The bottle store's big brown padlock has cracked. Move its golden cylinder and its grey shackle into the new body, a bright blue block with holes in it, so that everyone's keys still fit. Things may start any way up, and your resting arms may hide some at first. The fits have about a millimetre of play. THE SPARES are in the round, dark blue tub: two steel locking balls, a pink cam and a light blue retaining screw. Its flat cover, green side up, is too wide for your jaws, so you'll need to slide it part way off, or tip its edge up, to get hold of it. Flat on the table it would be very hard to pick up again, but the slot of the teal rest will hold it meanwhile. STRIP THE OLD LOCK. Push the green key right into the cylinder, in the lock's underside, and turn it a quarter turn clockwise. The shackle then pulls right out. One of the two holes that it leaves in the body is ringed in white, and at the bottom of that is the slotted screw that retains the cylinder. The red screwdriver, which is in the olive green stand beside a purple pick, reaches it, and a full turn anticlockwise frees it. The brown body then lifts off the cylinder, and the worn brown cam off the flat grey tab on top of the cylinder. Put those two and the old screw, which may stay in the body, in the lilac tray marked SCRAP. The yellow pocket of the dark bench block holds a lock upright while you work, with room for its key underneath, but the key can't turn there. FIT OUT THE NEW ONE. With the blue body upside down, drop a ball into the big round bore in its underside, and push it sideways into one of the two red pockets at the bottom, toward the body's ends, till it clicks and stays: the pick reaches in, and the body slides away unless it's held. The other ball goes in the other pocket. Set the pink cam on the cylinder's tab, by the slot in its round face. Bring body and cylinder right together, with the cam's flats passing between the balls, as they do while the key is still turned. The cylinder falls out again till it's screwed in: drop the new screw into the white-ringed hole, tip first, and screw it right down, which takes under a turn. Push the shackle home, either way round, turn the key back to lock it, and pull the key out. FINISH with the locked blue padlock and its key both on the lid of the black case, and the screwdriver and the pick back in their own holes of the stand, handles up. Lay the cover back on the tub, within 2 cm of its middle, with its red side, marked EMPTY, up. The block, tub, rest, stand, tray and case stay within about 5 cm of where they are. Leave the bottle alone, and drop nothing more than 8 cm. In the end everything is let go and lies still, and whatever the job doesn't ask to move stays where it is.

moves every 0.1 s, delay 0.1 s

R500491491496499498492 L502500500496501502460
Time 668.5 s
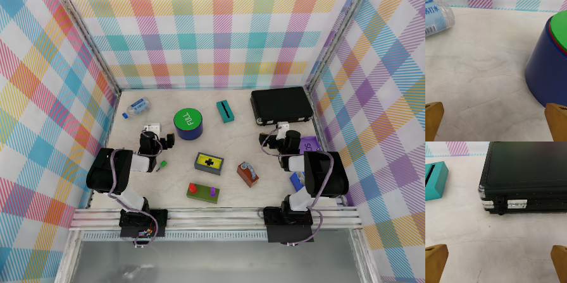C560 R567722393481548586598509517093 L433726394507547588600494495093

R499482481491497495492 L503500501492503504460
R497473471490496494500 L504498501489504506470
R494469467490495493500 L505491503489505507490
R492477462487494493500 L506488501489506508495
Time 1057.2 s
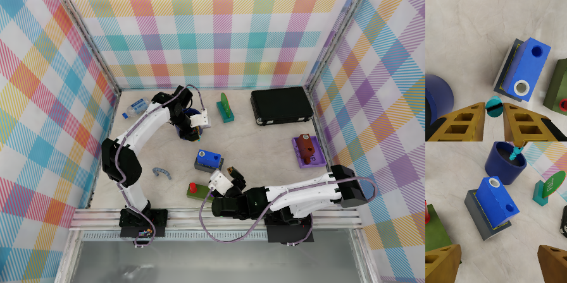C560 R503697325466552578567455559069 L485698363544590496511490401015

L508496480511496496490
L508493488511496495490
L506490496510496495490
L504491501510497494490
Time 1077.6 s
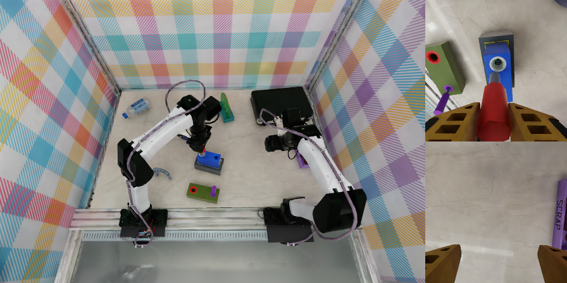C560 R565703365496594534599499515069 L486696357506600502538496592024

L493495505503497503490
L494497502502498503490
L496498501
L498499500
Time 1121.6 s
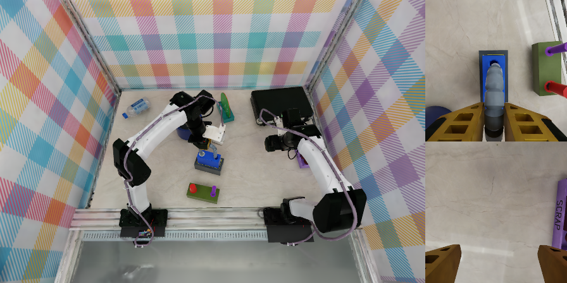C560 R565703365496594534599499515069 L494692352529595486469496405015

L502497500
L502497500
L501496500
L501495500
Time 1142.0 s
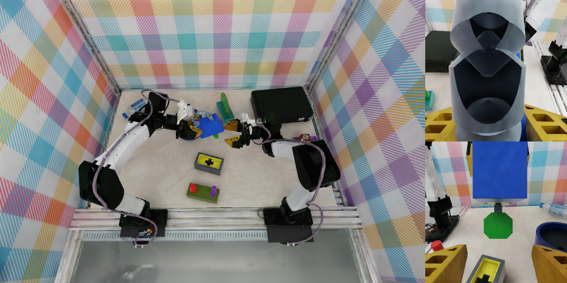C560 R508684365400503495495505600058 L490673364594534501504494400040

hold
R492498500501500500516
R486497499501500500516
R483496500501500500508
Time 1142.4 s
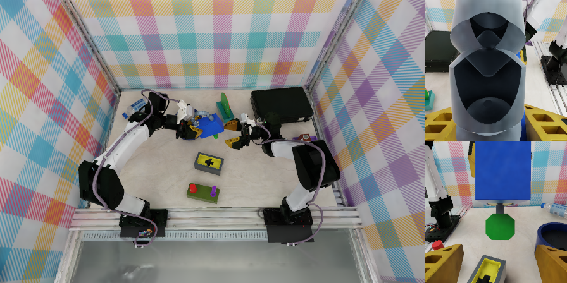C560 R506684363400503492492504600073 L490673364594534501504493400040

R489498504
R491501508499504499500
R492502509499505499500
R490502508499505499500
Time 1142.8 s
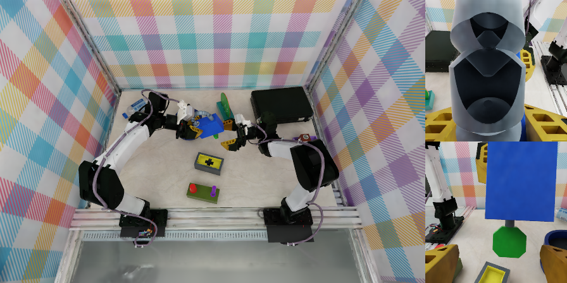C560 R503683362401503489490503599073 L490673364594534501504493400040

R490503508498505499500
R490504508498505499500
R491504509498505499500
R493503509499505499500
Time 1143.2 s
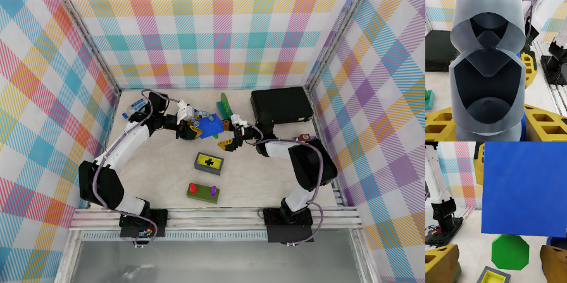C560 R499683362401503489490503599073 L490673364594534501504493400040

R496502509499505499500
R498501508499505499500
R499502508499504499500
R499502507499504499500
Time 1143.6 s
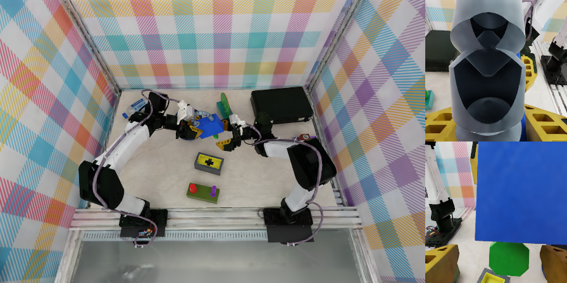C560 R499683362401503490490503599073 L490673364594534501504493400040

R499502507499504499500
R500502507499504499500
R500502506499503499500
R500501504
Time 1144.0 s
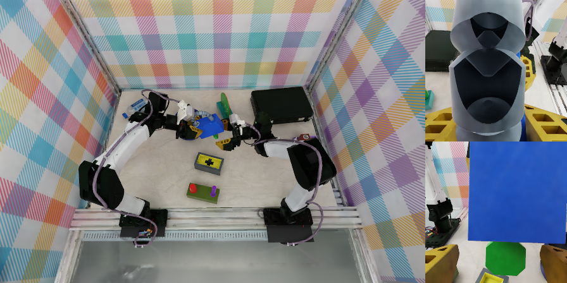C560 R498683363400503492492504600073 L490673364594534501504493400040

R500501503
hold
hold
hold
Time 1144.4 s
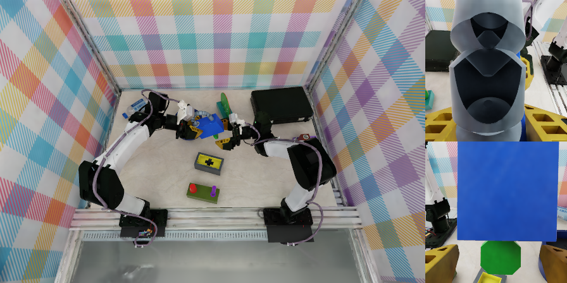C560 R498684364400504493494504600073 L490673364594534501504493400040

hold
R501500500500500500460
R500500500500500500460
R500500500500500500460
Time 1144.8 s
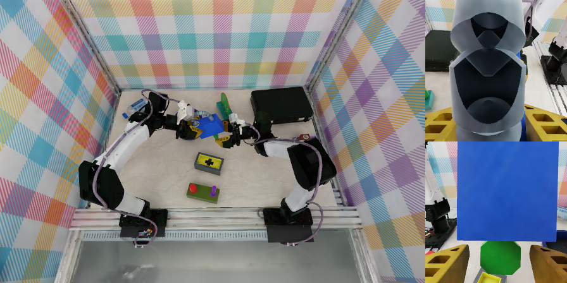C560 R498684364400504494494504600034 L490673364594534501504493400040

R500500500500500500466
R500500499500500500467
R500500499500500500467
R500500500500500500467
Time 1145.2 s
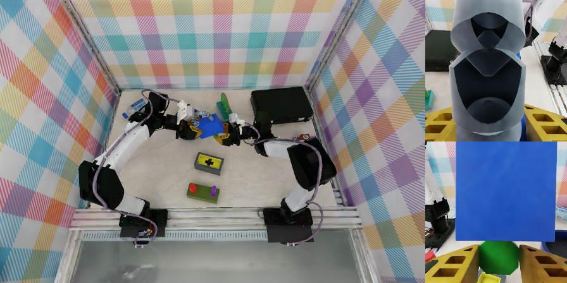C560 R498684364400504494494504600033 L490673364594534501504493400040

R500500499501502500490 L500500499497493500490
R500500499502505500490 L500500497494486500490
R501500499503507500490 L500500496492480501490
R501498498505508501490 L500497495491476501490
R502495499506510501490 L501494496490474500490
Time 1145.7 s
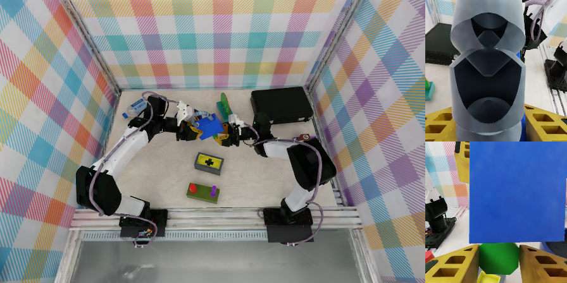C560 R498685364400505496497505600033 L490674364592536512518485403040

R502493500507511501490 L501493497491473499490
R502492501508512501490 L501492498491473499490
R502492502508512501490 L501492498491473499490
R503493502507512501490 L502493499491473498490
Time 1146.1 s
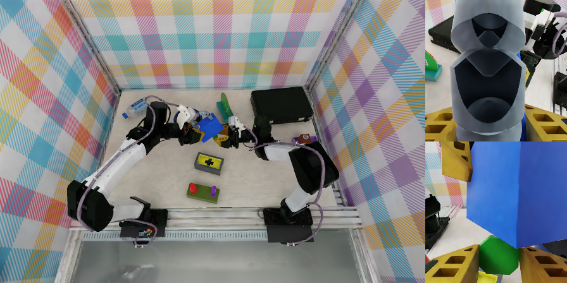C560 R498685364400506504504500600033 L491674363586541529542474413040

R502494502507512501490 L501493499491473498490
R502493501507512502490 L501493498491473498490
R501492501507512502490 L501492498492472498490
R501491500508512502490 L501491498492472498490
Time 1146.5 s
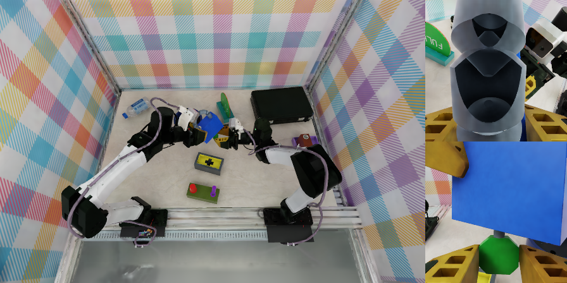C560 R498687364401507513512498599033 L492675362576547545563466430040

R501487501509512503490 L501487498493473497490
R502484502510512503490 L501484499493473497490
R502481502511512504490 L501482499493473496490
R503482503511512504490 L502483500493473497490
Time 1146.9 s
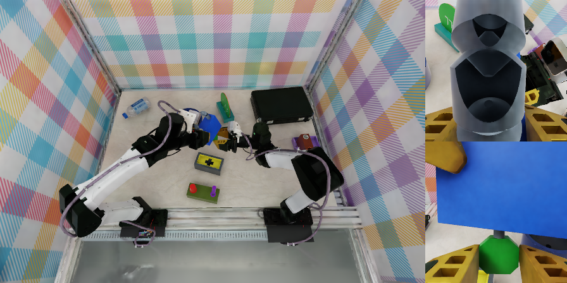C560 R497687363402508520519495598033 L492675361562554557578461452040

R504485504511513503490 L504485502492472497490
R505485504509511503490 L503487503496479496490
R505485504508509504490 L502487503500487495490
R504485503507506504490 L501487502503493495490
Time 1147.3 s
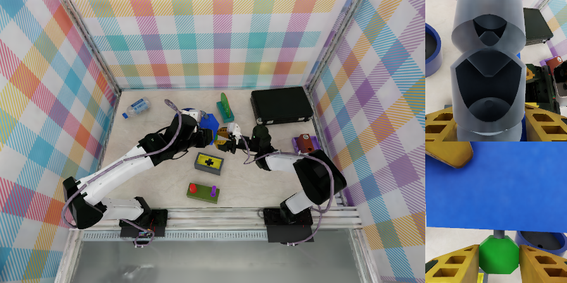C560 R497687363404508526526491596033 L493675362549560563587459472040

R505485503507505504490 L501487502503495496490
R505484502507505504490 L502486503504496497490
R505484502507505504490 L502486503505497497490
R505485502506504504490 L501487503505498498490
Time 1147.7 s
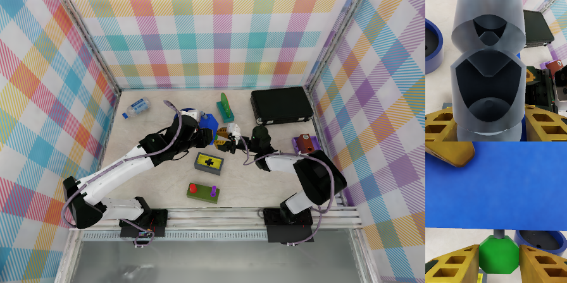C560 R497687363404507528527490596033 L493674361549560564587457474040

R504488503505503503490 L500490503504498498490
R502490502504502503490 L500492503503498498490
R501492500503501502490 L499494503502499499490
R500494499 L499495502
